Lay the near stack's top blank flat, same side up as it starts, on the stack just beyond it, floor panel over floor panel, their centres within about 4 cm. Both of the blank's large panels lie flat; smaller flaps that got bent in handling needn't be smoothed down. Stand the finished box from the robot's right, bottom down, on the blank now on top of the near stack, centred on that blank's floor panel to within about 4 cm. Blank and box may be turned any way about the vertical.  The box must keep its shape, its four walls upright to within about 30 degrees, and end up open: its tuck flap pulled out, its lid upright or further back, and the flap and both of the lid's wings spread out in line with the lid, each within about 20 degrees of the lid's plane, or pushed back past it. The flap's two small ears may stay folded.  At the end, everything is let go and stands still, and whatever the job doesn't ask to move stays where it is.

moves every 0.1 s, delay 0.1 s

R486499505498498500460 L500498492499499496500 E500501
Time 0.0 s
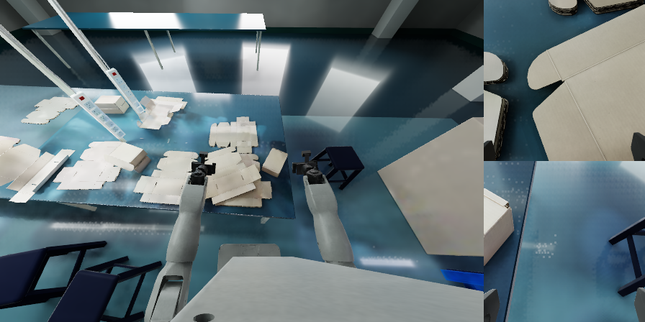C557 R592681362514562577598481498089e580651211 L442684362491562578599516499089e449651210 E500558

R471499509497497500460 L499497483499497491500
R464498511497496500460 L498496479499497489500
R464493515498496500460 L502501476497497489500
R464495513496496500462 L502500476497497489500
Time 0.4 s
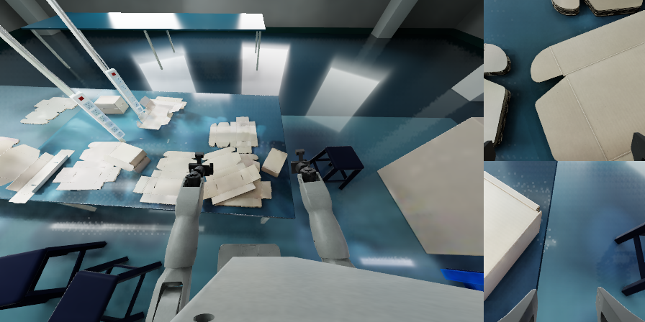C557 R580680364511565575598480504022e578651215 L441681356496564577600504502089e452651206 E500558

R466497512496496501479 L502497479498497489500
R466496513497496501500 L500497479499497489500
R465496513497496500500 L500498478498497489500
R465497513497496500500 L501499478498497490500
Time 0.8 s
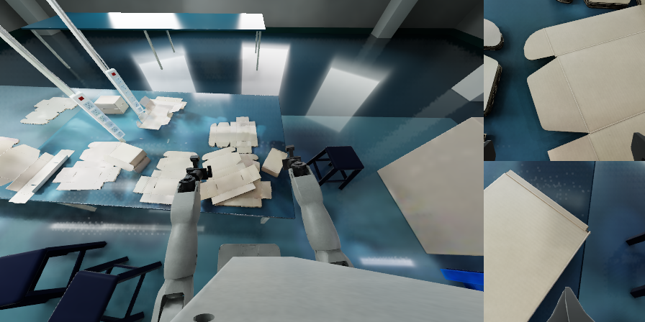C557 R567679369507569572597480510000e575651222 L441678349503565576599489506089e455651200 E500558

R464500513496496501500 L501498477498497489500e505498482
R464503514496496500500 L501497476498497488500e503498480
R468503513497496500500 L498498478498497491500
R467503513497496501500 L496501476498496490500
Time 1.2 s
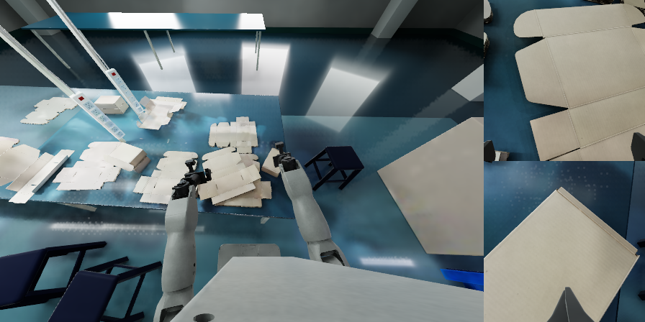C557 R554680373503573569597480517000e570650229 L441676341510565575596475510089e459651194 E500558

R466504513496496500500 L501502473498496486500
R470503512496497500500 L504504474498497487500e501496478
R466502513496496501500 L501505474497496488500e495495477
R462503513496495501500 L497504472497497487500
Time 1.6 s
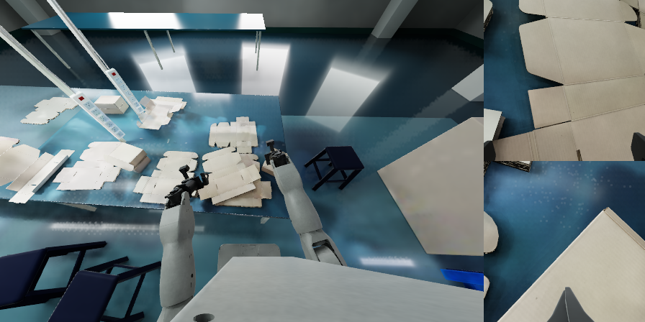C557 R545682377501576566595479522000e565649235 L442676333517564574590458515089e462650188 E500558

R462504510496496501500 L493502475498496489500
R465507505498498502500 L499503472497495486500e503494476
R476511502 L505503468497496483500e502492473
R489509500 L499504475498498490500
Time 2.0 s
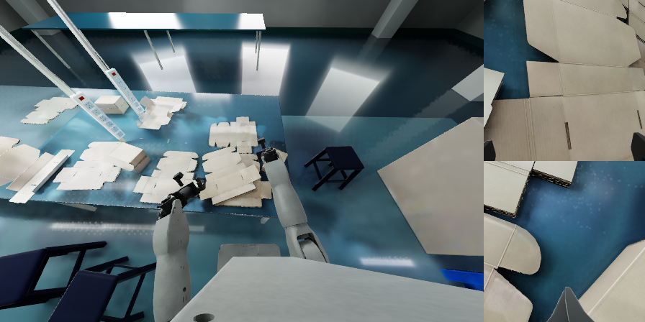C557 R532683381498578563595481526000e552646239 L442675324526562574579442521089e462648181 E500558

R496505500 L493506477497496493500
R498501500 L499502479498496489500e497494481
Re507501502 L502500480499497489500e493493479
Re508501502 L497505481498498494500
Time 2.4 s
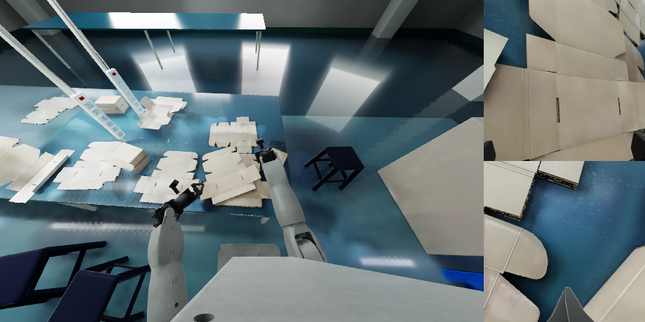C557 R531685381499577563595481525000e551646239 L442675316534558574567430525089e462646174 E500558

L494509490
L498509498e478496491
R498501499 L501509502e470496492
R498501500 L497509500
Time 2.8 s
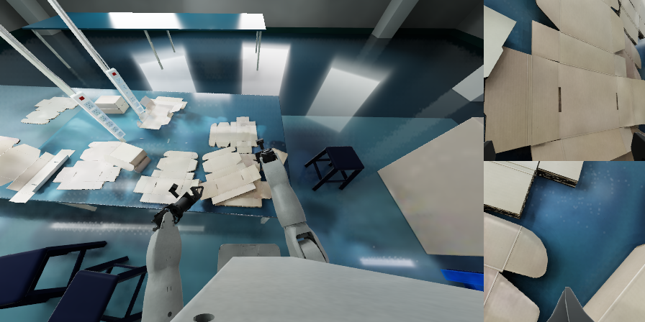C557 R531685381498578563595481526000e552646239 L444677315535557574564428525089e457644170 E500558

L491512497
Re509501502 L497511499e474495495
Re510501502 L500509500e467493493
R503500501 L496506498
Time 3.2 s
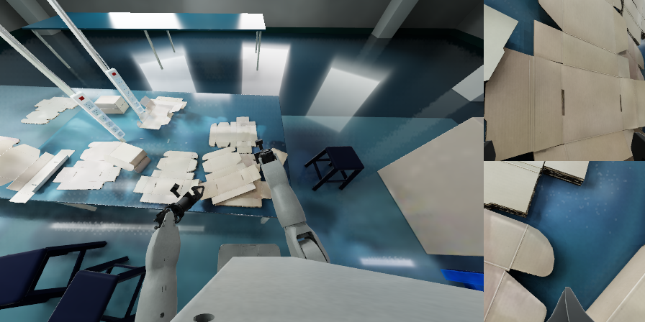C557 R530686380498578562595482526000e553646239 L443680315534558574565429526089e450643169 E500558

R503499501 L490504497
L497503497
L501503497
L499503498
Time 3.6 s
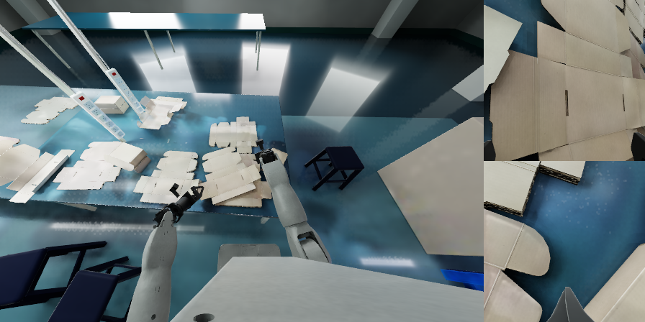C557 R531686380498578563595481526000e554646239 L441681315533559574566430527089e444642168 E500558

L499503498
L499502499
hold
hold
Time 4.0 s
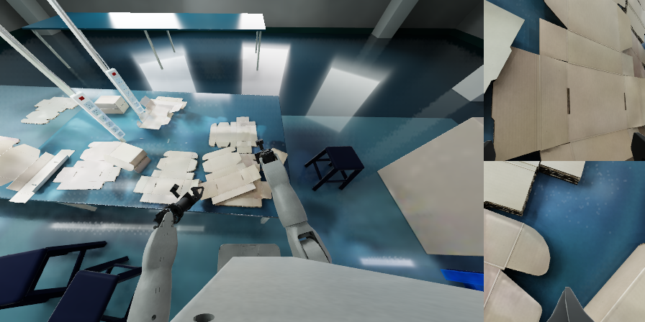C557 R531686380498578562595481526000e555646240 L441681315533559574566430527089e444642168 E500558

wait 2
R504515501
R508529502
R506525500
R506519498
R503517499e508501501
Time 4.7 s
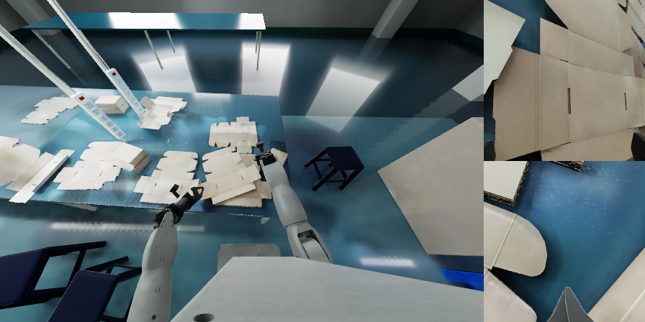C557 R533694381498578562595481526000e556647240 L441682315533559573566430527089e444642168 E500558

R508512495e513503497
R517508491
R522502491
R521502490
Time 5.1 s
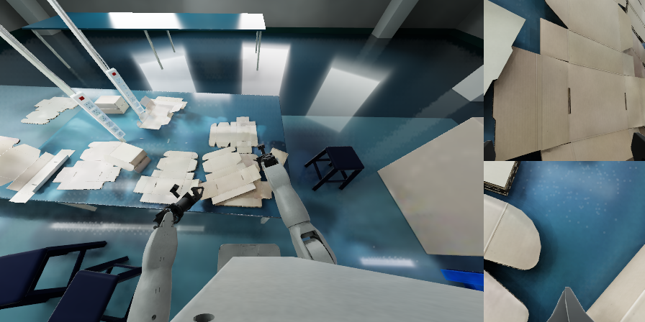C557 R537695380498577564595481526000e560647239 L441682315533559573566430527089e444642168 E500558

R519505487
R520505487
R522505488
R522505488
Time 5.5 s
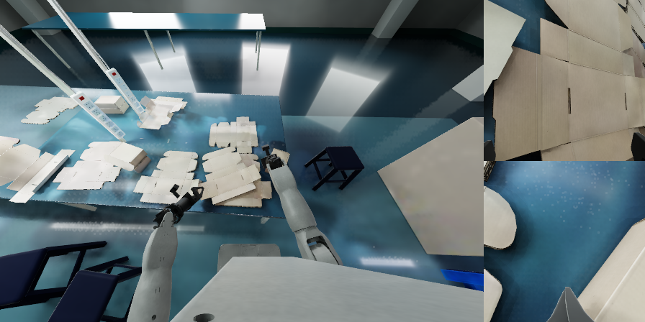C557 R542694377497577564595482527000e565649235 L441682315533559573566430527089e444642168 E500558

R523506487
R522507486
R523507486
R524507486
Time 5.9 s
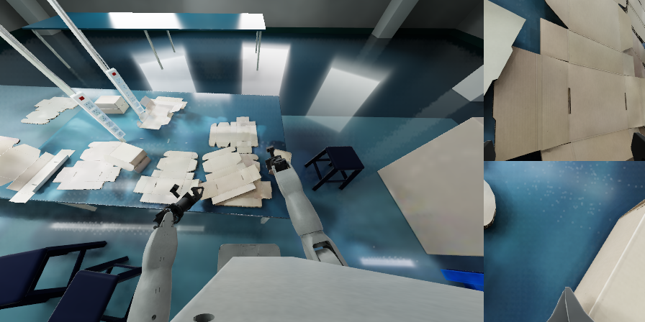C557 R548694374496576564595482527000e569650232 L441682315533559573566430527089e444642167 E500558

R519508489
R512509493
R500494498
R492478502
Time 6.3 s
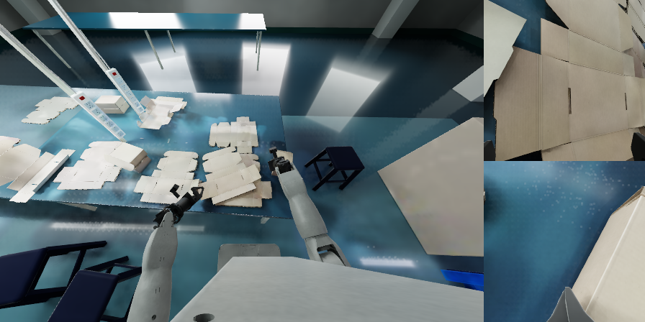C557 R551693372496577564595483527000e571650230 L441682315533559573566430527089e444642168 E500558

R484474500500499506530
R478476496503496515530
R477479492503495519522
R482484489503496517500
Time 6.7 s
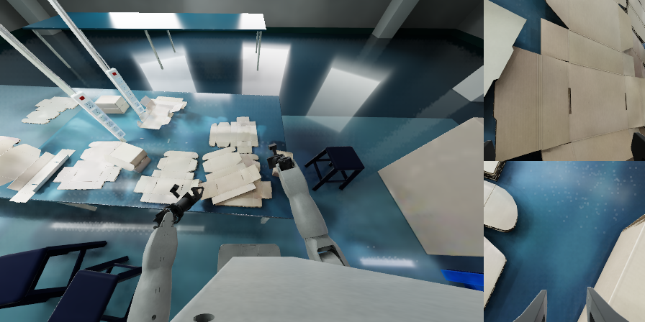C557 R544682371482574564595497530029e571650229 L441682315533559573566430527089e444642168 E500558

R480487487502495517500
R480486487502495518500
R482489490497496516540
R484496492491497514540
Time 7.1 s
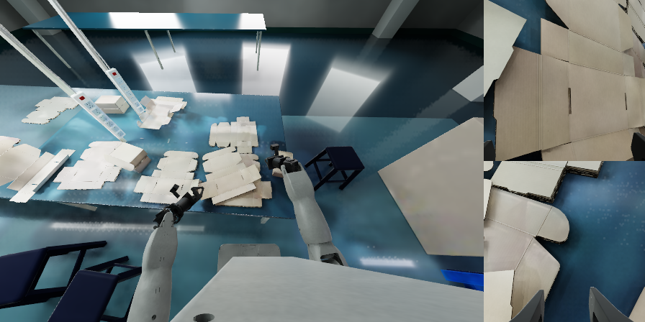C557 R537678366461568562591519537044e571651225 L441682315533559573566430527089e444642168 E500558

R484499492488497513540
R484497495488497513527
R484496496489497514515
R488500492486496514505e586484527
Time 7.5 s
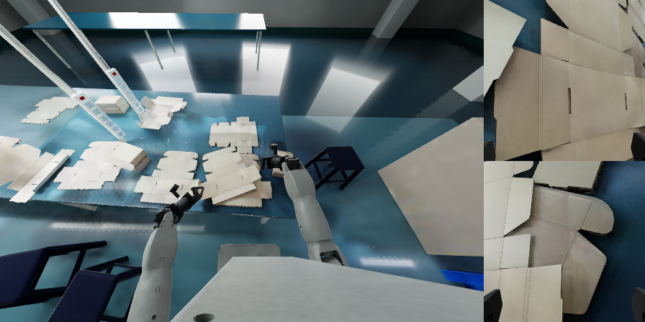C557 R527676363445567550583541537089e575650229 L441682315533559573566430527089e444642168 E500558

R498504492483497514500e581481530
R496503491482496516500e571479531
R491501490482496517500e559478530
R493501492483496516500e546480527
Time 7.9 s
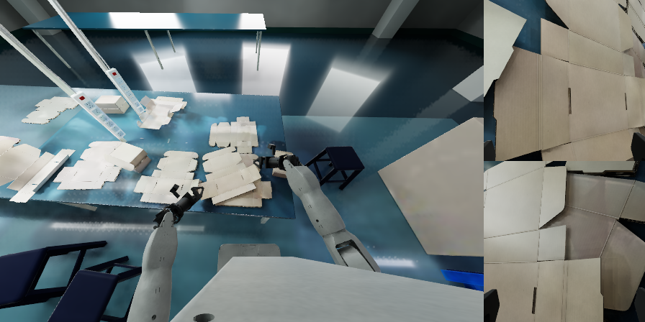C557 R523677360432564537573560532090e593645236 L441682315533559573566430527089e444642168 E500558

R498501496487498511500e533484521
R506504503495500504500e523488515
R505505505
R501507502
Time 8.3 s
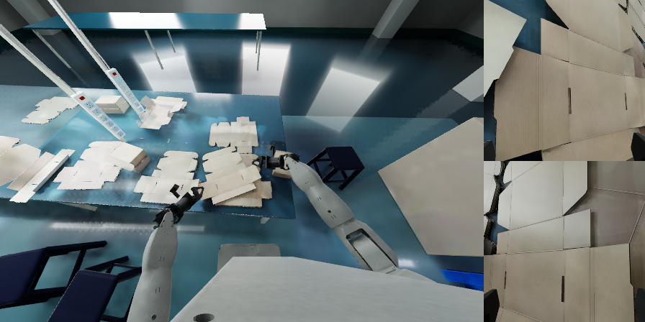C557 R523678359426560529567569527090e604641242 L441682315533559573566430527089e444642168 E500558

R498508500e513492508
R496509499e517490510
R504506502
R510498510
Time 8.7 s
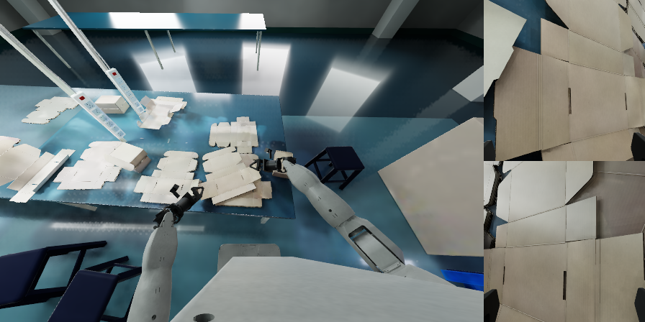C557 R520682357425560527566570526090e607639244 L441682315533559573566430527089e444642168 E500558

R504497505e505496505
Re504497503
hold
hold
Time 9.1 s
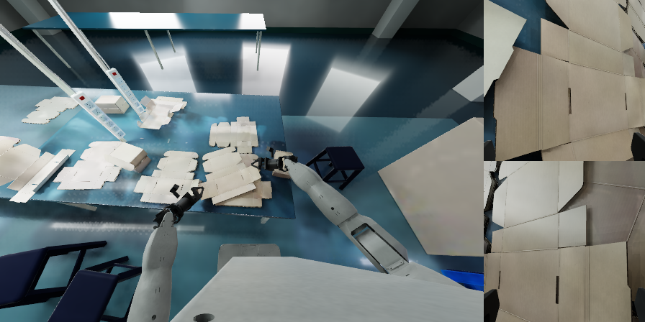C557 R521681358425560528566570526090e609637245 L441682315533559573566430527089e444642168 E500558

hold
hold
hold
R496511509
R493522519500501500500
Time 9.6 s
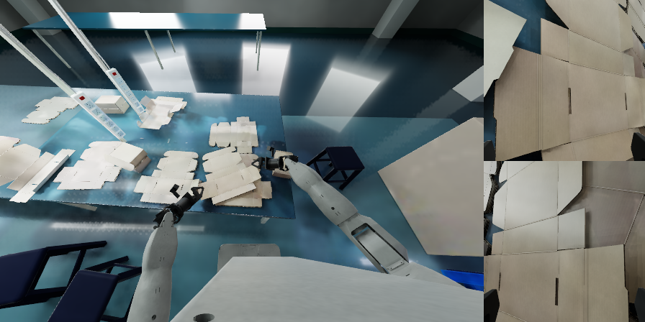C557 R521682359425559528566571526090e608637246 L441682315533559573566430527089e444642168 E500558

R494523515
R489514505e499495513
R486508497e504494509
R488504497
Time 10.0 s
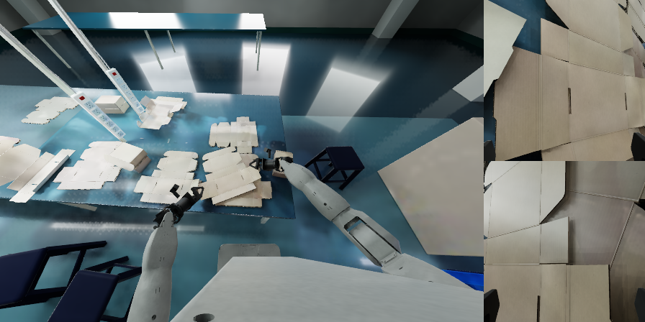C557 R516691360425560528566571526090e606637250 L441682315533559574566430527089e444642168 E500558

R492498500
R485497497
R487491496e503497503
R487482497e507495505
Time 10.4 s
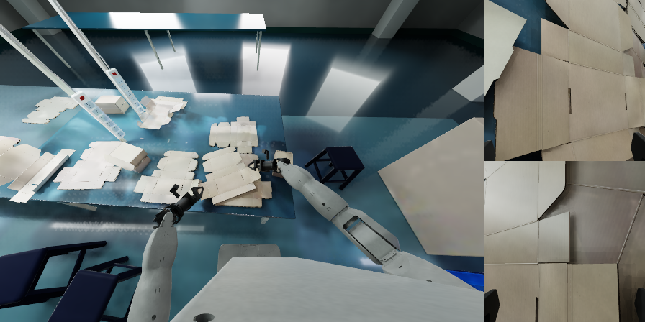C557 R515691361427561530568569525090e606636251 L441682315533559573566430527089e444642168 E500558

R491481497500499500460
R497480502500501500460
R497490501500500500460
R496501498500499501460e508494507
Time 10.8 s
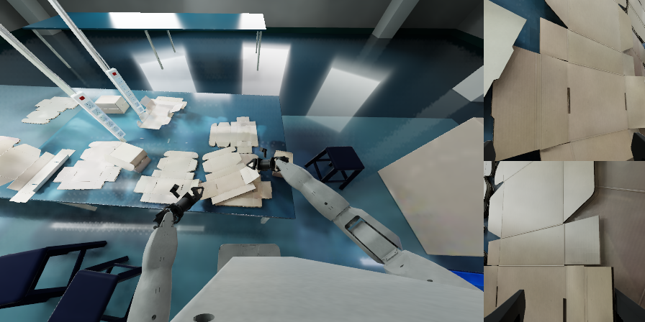C557 R511683360426560530567570525039e607635252 L441682315533559573566430527089e444642168 E500558

R497506497500499500462e509492508
R503506501500500500479
R504502505
R501503503
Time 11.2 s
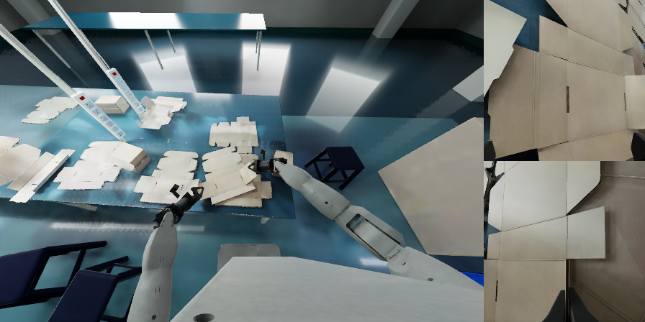C557 R510687358426560528567570525002e609634253 L441682315533559573566430527089e444642168 E500558

R499505501
R499506501e504496505
R500507500e505495506
R500506500
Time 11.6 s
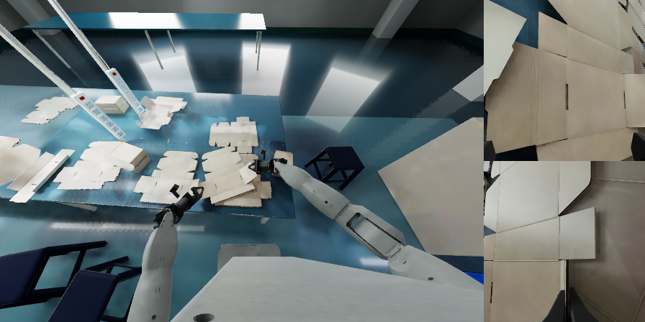C557 R510689359426560529567570526002e609633254 L441682315533559573566430527089e444642168 E500558

R500502501
R499500500
R503499496
R507499493
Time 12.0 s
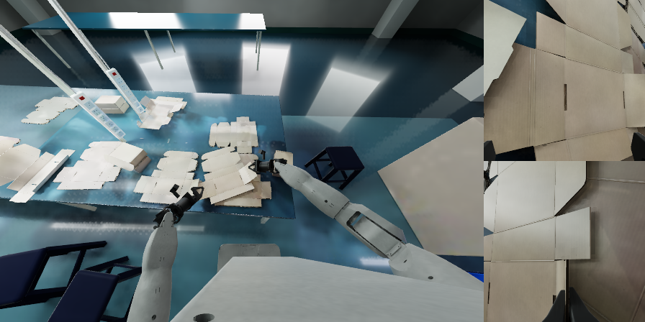C557 R510689359426560529567570526002e610632255 L441682315533559573566430527089e444642168 E500558

R509499492
R509501492e514495497
R507501493e513494499
R507500495
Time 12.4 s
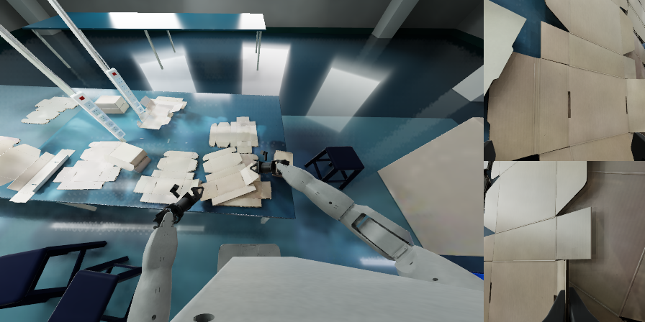C557 R513690356426560529567570525002e614631253 L441682315533559573566430527089e444642168 E500558

R506498496
R505498495
R504498496
R503499499
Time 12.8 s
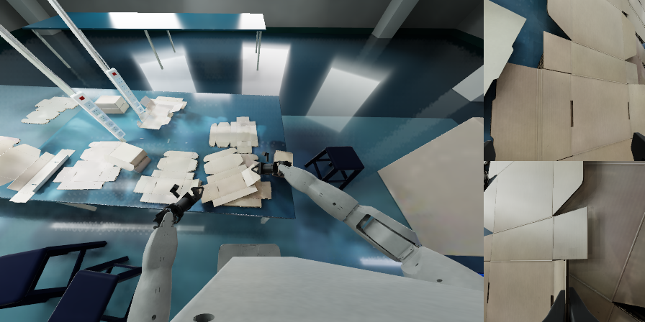C557 R516688355426560530567570526002e617630253 L441682315533559573566430527089e444642168 E500558

hold
hold
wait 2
L501509500
L502518500500501500500
